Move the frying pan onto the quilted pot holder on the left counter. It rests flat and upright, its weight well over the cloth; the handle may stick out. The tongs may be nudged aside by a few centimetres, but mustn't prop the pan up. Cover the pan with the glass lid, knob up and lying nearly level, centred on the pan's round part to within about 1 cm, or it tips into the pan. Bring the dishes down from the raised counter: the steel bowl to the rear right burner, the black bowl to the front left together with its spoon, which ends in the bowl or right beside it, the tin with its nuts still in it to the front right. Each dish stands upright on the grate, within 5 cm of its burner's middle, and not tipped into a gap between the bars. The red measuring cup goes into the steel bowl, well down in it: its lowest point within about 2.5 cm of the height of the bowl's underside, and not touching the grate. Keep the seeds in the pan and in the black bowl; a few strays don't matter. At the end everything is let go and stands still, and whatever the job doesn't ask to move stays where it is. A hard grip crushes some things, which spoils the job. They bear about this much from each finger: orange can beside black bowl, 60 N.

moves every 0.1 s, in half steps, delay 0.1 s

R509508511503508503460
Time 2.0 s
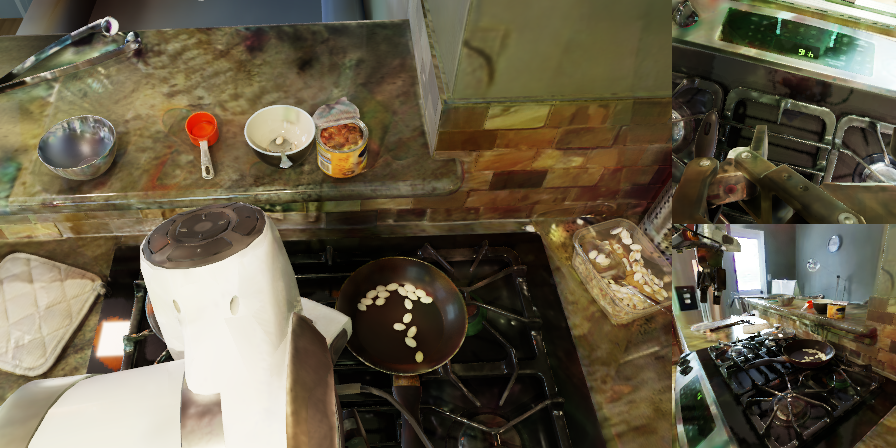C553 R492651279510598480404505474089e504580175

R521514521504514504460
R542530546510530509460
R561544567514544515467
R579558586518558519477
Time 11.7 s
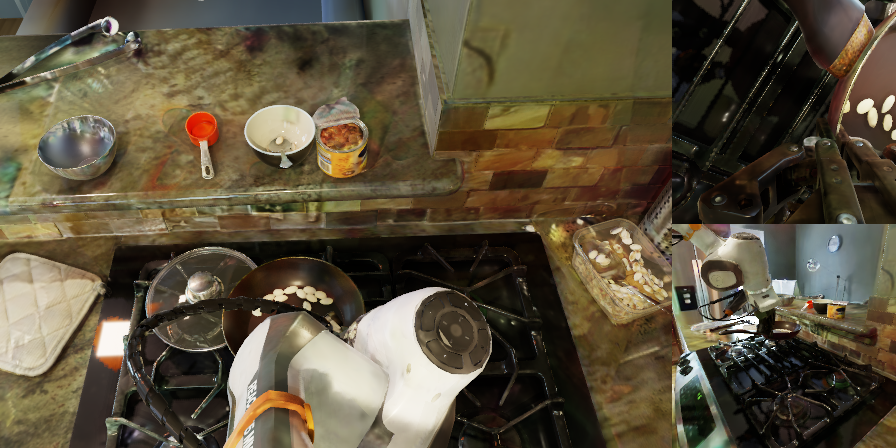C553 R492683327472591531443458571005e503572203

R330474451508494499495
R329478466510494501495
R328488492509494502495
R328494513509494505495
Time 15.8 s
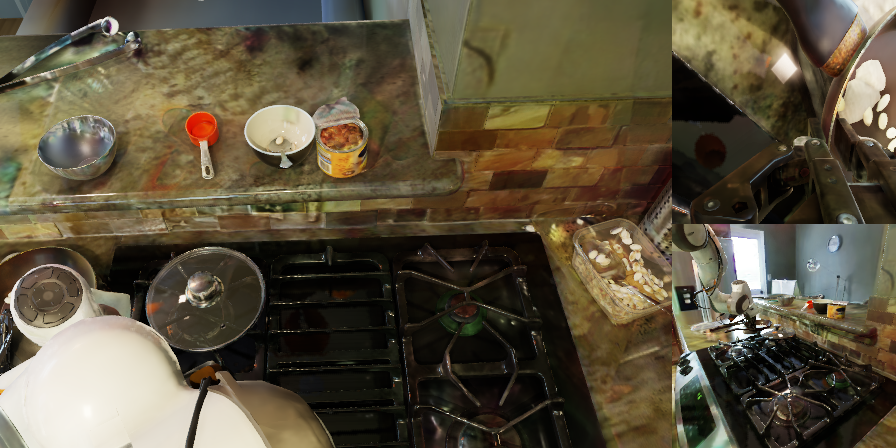C553 R391712356464588532432452556026e477595264

R505508494499500499508
R505508494
R505506494
R505504494
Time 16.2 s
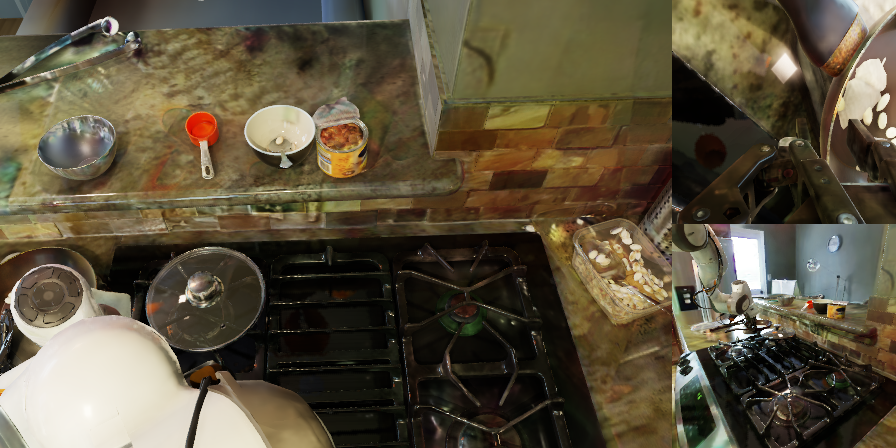C553 R391713356464588532432452556034e477595264

R504502496
R504502496
R504500496
R504500496
R509480490
R517462483
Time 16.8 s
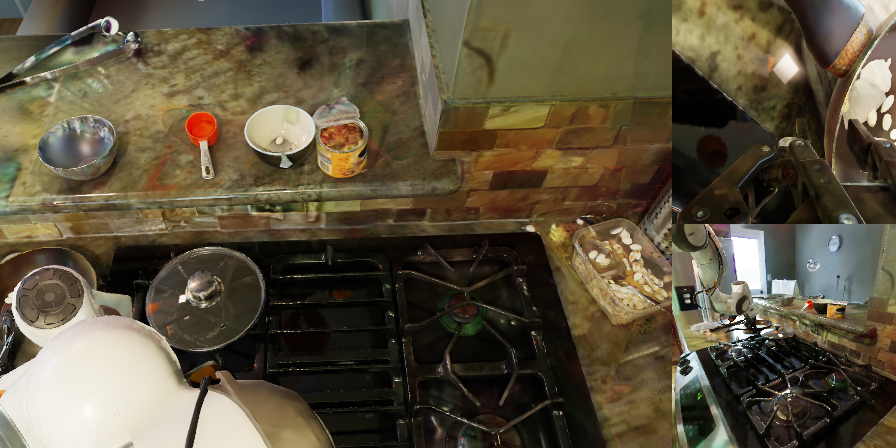C553 R391713355464588532432452556034e477594264

R530420478499496499500
R539382474500494497500
R577372483500474484540
R610376493503454473540
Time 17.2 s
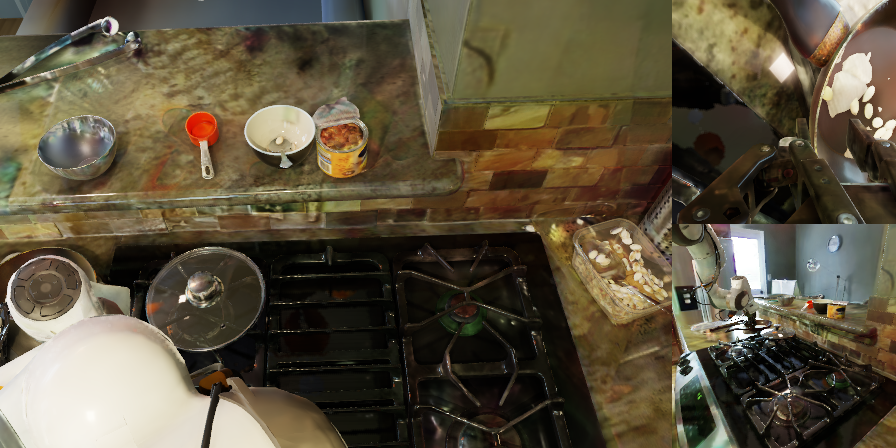C553 R394702355464588532430452553037e482590259

R636400503503438463537
R648420511505430459528
R644438513505426459518
R636446516505424461509
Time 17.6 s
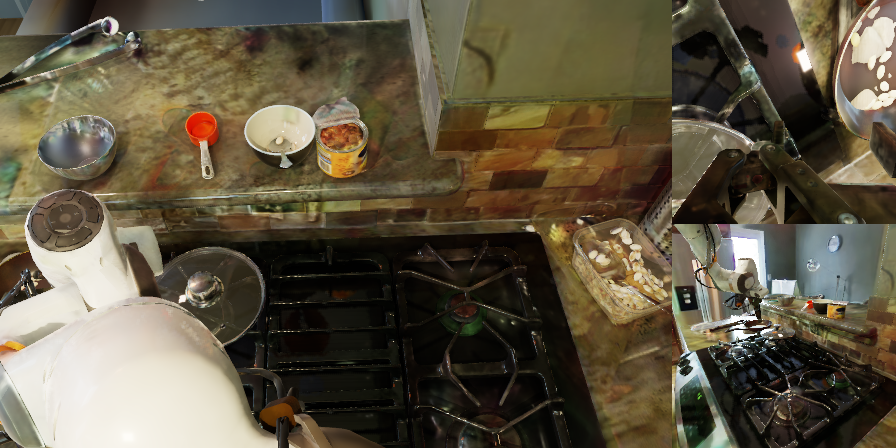C553 R417689358475593525409468527074e490583252

R620450518504426466500
R610452520504430466500
R596456518502438470500
R586458517503444473500
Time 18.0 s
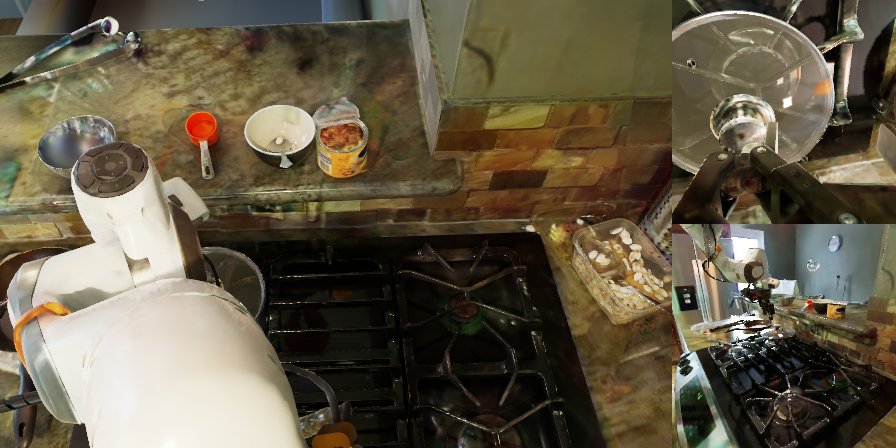C553 R436684362485597521401486495074e494580248

R572462515503452476500
R562466515502458480500
R546472511500466484500
R537474509501472487500
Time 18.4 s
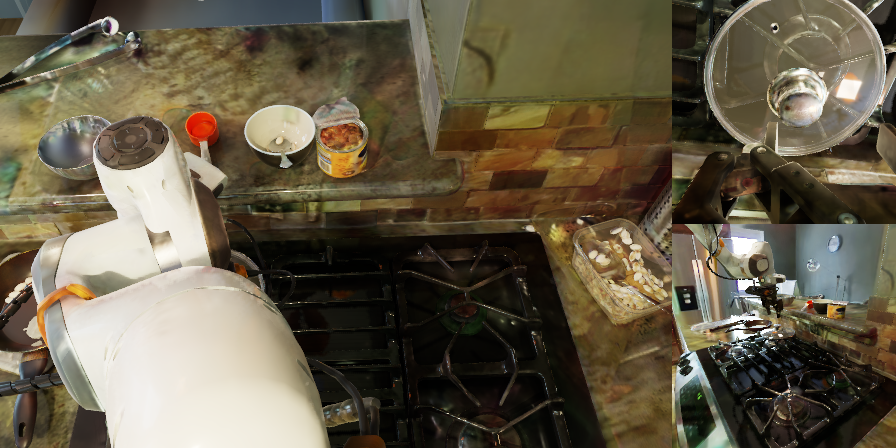C553 R446681364491598520403497475074e496579247

R522478506499480492500
R513482503500488494500
R506484502500492497500
R504484501499492499500
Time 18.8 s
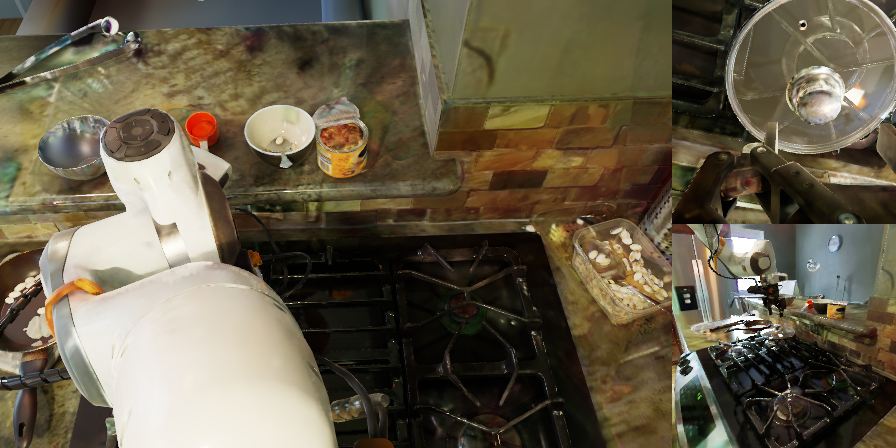C553 R448680365493598520405500470074e496579247

R503484500499492499500
R503484500499494499500
R501486501
R500490500
